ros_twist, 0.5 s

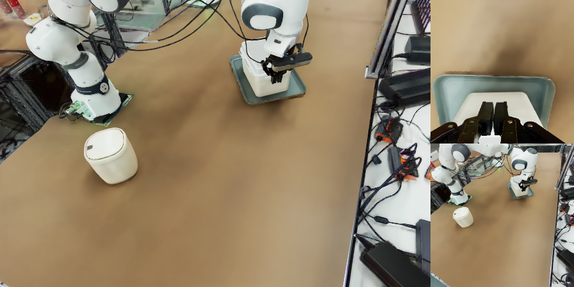R 661 252 96, -15 18 -97, -80 -60 1, 1. Camera 879 -584 743, -35 56 -75, 90 41 -12

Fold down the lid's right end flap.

twist: {linear: {x: 0.000, y: 0.000, z: 0.000}, angular: {x: 0.00, y: 0.00, z: 0.00}}
gripper: {position: 0.001}
